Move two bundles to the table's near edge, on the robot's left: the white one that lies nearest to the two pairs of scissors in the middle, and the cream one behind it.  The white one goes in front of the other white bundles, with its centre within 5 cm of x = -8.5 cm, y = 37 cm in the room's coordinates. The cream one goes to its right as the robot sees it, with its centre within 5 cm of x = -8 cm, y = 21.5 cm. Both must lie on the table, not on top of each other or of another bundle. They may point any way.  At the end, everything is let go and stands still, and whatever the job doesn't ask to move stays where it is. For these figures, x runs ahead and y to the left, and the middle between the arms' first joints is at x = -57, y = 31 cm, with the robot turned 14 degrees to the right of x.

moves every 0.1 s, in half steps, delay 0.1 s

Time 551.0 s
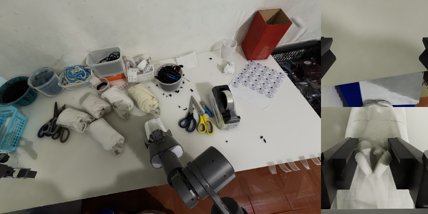C561 R483645296474579555590499544030e555603205 L356641260499600497600501494079e333604221

R500502473500474500490
R501502477498478501490 Le466484501
R499502478498480501490 Le461480501
R497502472500474500490
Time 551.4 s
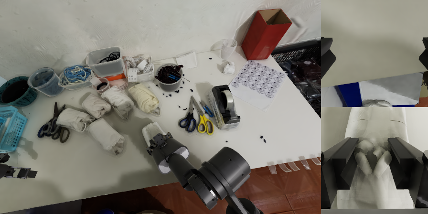C561 R482645291465579550581499559030e561603204 L356641260499600497600500494079e331603221

R499502478500480500490
R497502480498480501490
R491502474500472500490 Le468480501
R495502479501480502490 Le466478501
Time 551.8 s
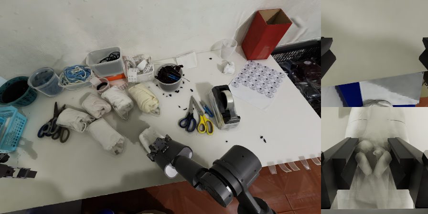C561 R481645286456579542567498574030e566603204 L356641261500600497600500494079e329602221

R493500480500482503490
R489502476498476501490
R489502478498478501490
R487502480498480501490 Le473482500
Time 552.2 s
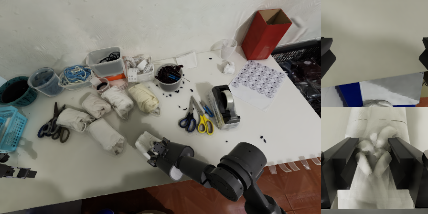C561 R479645282450579536556498583030e568602203 L356641260499600497600500494079e326600221

R485500476498480501490 Le471480501
R484500475498478501490
R482502476500478500490
R479502478498480501490
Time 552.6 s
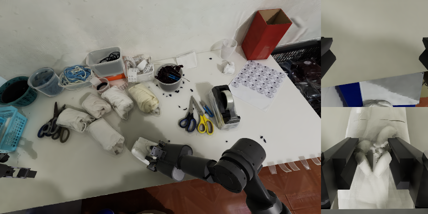C561 R476645277444578526539497592030e568601205 L356641261499600497600500494079e323598221

R479502478498480501490
R487500485497488500490 Le480484500
R485500486499486498490 Le480484500
R481502484500480500490
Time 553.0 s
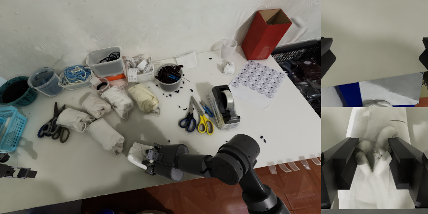C561 R472646274441579518527498596030e565599206 L356641260499600497600500494079e321597221

R477502482498480501490
R483500487498488501490
R483500487500486500490
R479502485500482500490
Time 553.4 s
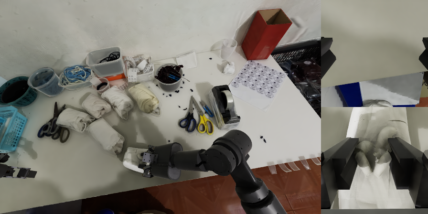C561 R468646271439578510514498599030e562597208 L356641260499600497600500494079e320596221

R474502485498480501490 Le487488500
R480502490500486500490 Le486488501
R480500490
R477502489499498498490
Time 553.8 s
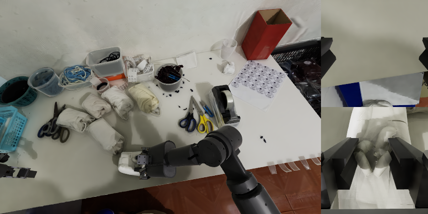C561 R464646268438578504504498600030e557596210 L356641261499600497600500494079e319595221

R474502489
R478502491498498501490
R477502492
R472500493
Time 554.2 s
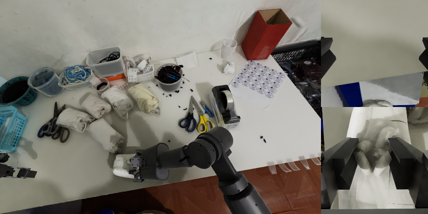C561 R458646266438578503502498600030e554595210 L356641260499600497600500494079e319595221

R472502493
R478502494
R478502494
R474502495500498500490
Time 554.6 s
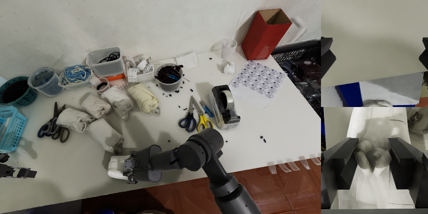C561 R453646265438578503502499600030e550595211 L356641261499600497600500494079e319595221

R472500496
R478502497
R476502495 Le493492500
R473502497 Le491492502
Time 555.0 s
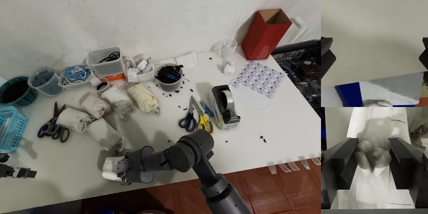C561 R448646264437578502501499600030e547595211 L356641261499600497600500494079e318595221

R473502497500498500490
R476502498
R476502498
R473502497
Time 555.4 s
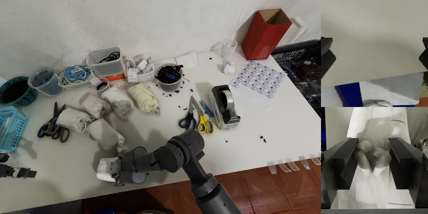C561 R442646263437578501500499600030e542593211 L356641261499600497600500494079e318594221

R472502499
R476500498
R476500498501500502490
R473502500
